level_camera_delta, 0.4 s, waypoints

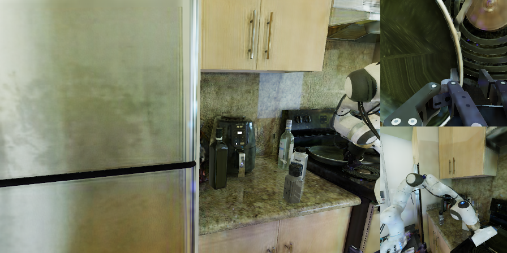R 851 444 1034, 5 89 45, -17 45 -88, 32. Camera 530, 0 22 98, 100 0 0

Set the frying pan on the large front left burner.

R510504512501499497491
